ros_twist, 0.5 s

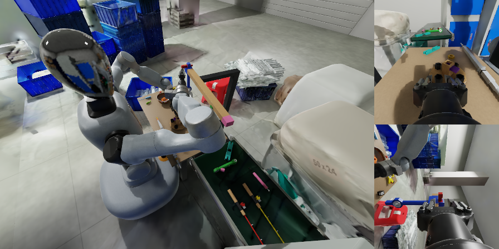R 471 183 808, 49 87 0, 0 0 100, 39. L 435 180 435, -1 -88 -47, -100 1 -1, 41. Camera 75 -585 1304, 32 57 -76, 87 -49 0

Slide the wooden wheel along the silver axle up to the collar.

right_twist: {linear: {x: 0.000, y: 0.000, z: 0.000}, angular: {x: 0.00, y: 0.00, z: 0.00}}
right_gripper: {position: 0.040}
left_twist: {linear: {x: -0.001, y: -0.013, z: -0.025}, angular: {x: 0.00, y: 0.00, z: 0.00}}
left_gripper: {position: 0.042}
